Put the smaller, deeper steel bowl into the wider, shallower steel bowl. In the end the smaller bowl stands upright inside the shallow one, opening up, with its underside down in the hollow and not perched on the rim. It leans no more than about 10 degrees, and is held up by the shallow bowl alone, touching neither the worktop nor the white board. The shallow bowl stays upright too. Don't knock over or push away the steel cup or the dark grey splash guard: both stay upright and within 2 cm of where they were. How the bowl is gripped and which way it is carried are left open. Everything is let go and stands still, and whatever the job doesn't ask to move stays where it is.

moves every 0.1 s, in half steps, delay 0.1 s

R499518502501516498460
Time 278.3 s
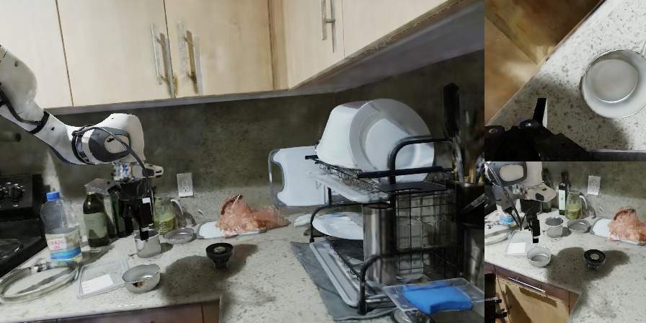C508 R419578446497600496428501569087e370465350

R497538501501530498460
R496564503502542496460
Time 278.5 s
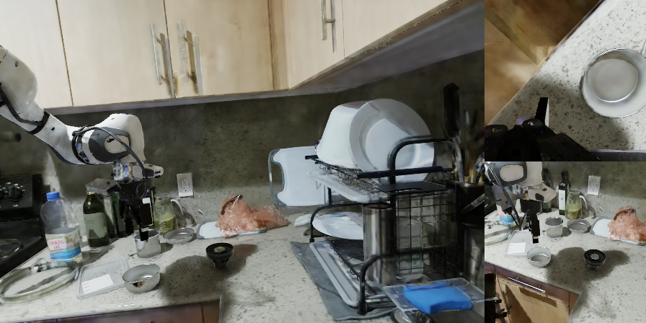C508 R419578446498600497430501571079e370465350

R495578502502542496470
R496574500501538498480
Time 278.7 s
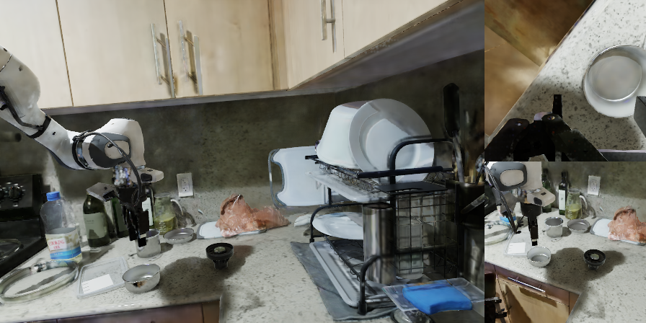C508 R419583447498600497437501578058e371465352

R498566499501534498491
R500554500502532496500
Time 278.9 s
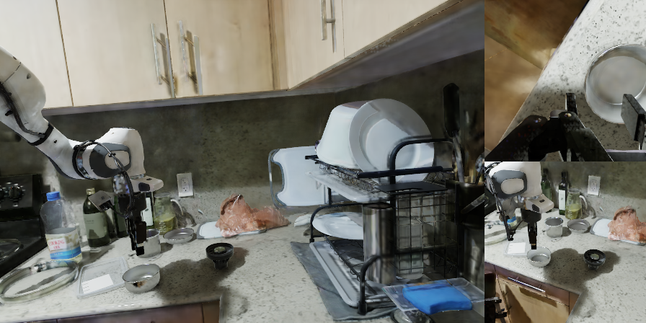C508 R418588447498600498445501583043e373465354

R500544500502528496500
R501536498502524496500
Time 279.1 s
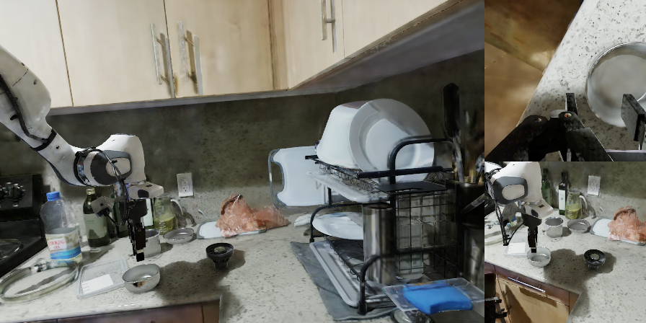C508 R418592447498600498451500587043e374465356

R502528496502520496500
R503518495501514498500
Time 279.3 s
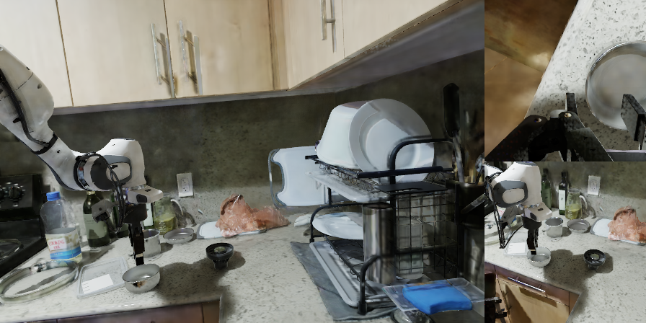C508 R417595447498600499456500590043e375465358

R503516495502518496500
R504518497502522496500
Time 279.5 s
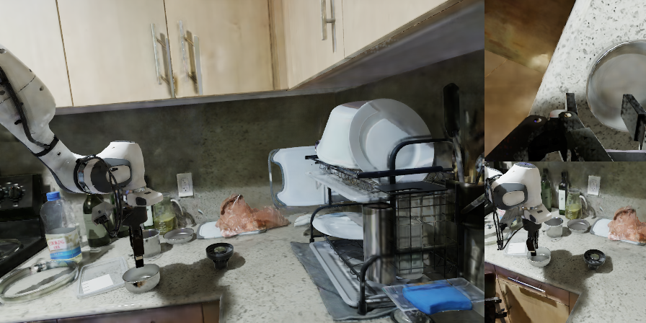C508 R417596447498600499459500591043e376465358

R502520496502526496500
R500522496500526496500
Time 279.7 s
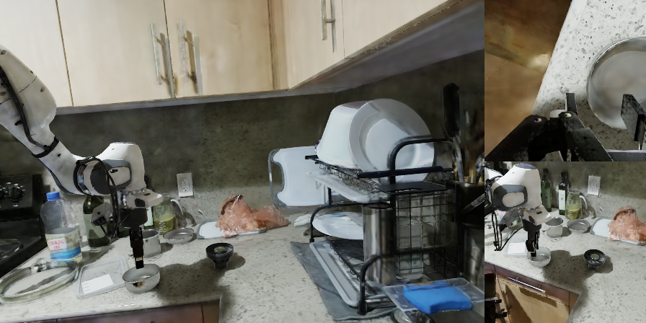C508 R417597448498600500463499593043e376465359

R502518496499520497500
R503512495499512497500
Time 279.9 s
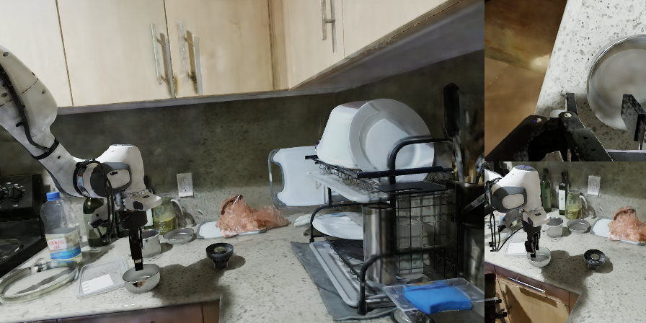C508 R417599448499600500469499595043e376465360

R505506494499506497500
R507504495
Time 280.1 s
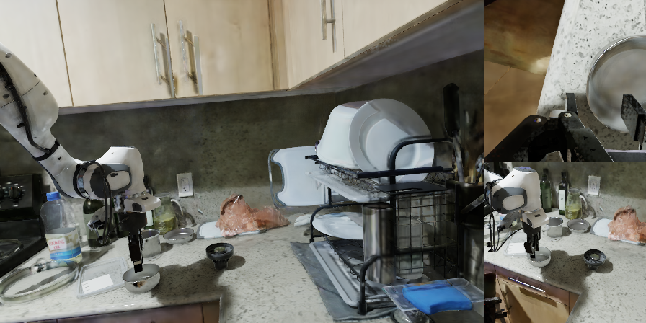C508 R417599448498600500471499596043e377465360

R505502496
R505502496
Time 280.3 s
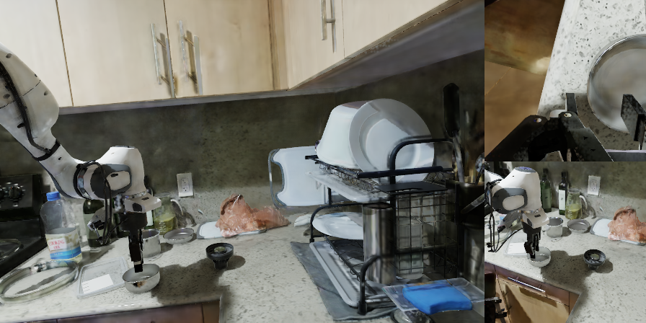C508 R417599448498600500472499596043e377465360

R505502496
R503502495
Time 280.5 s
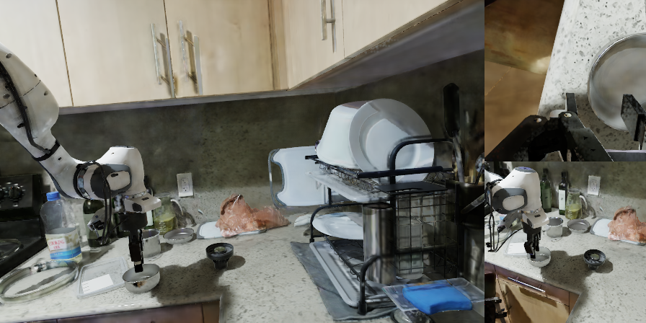C508 R417600447499600500472500596043e377465360

hold
hold
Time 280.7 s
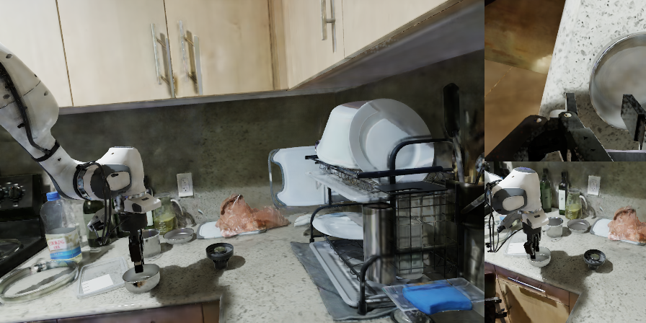C508 R418600447499600500473500596043e377465360

hold
hold
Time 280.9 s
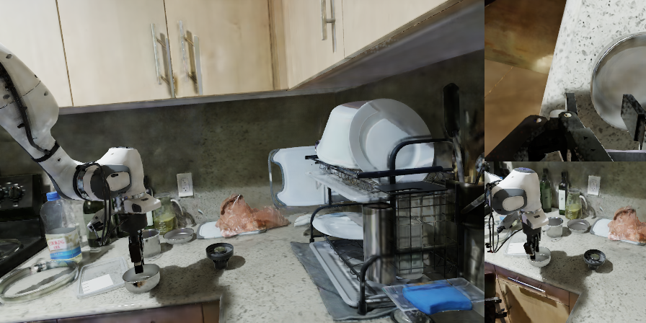C508 R418600447500600500473500596043e377465360

hold
R500516500
R500534500
R498536499
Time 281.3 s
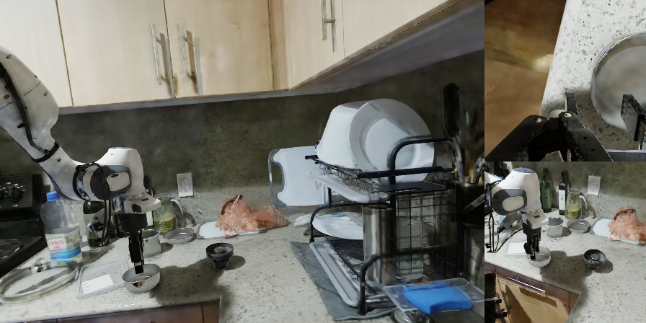C508 R418600447500600500473500596043e377465360

R497542501
R498542504
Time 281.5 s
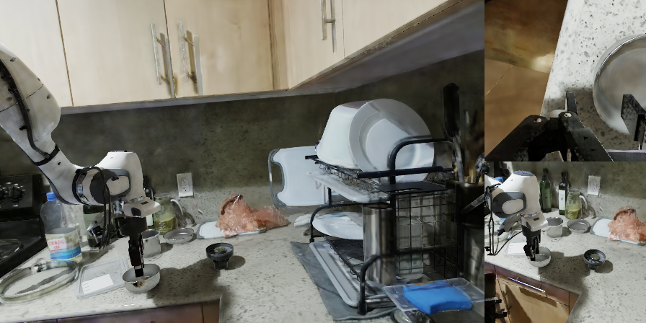C508 R418603446500600500473500596043e378466362

R500538504
R500534504
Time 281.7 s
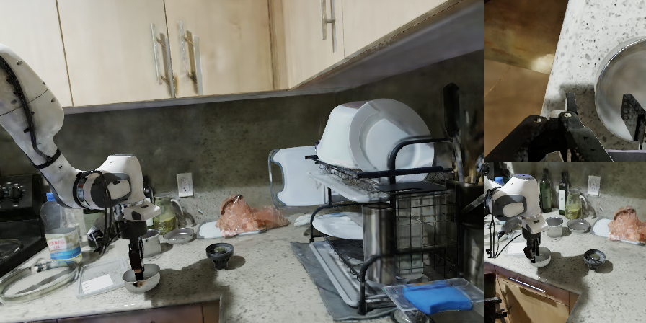C508 R417606446500600500472500596043e379466363

R501530503
R501528503
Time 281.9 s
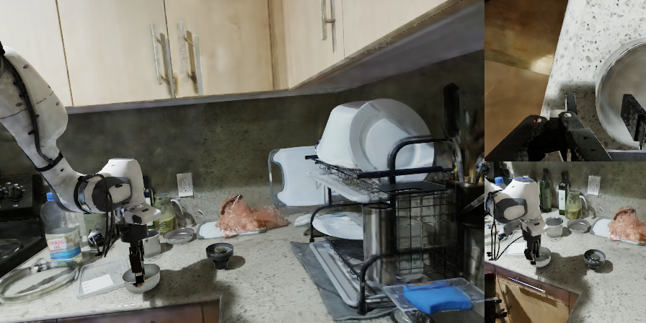C508 R417608447500600500472500596043e381466365

R501522503
R501522503
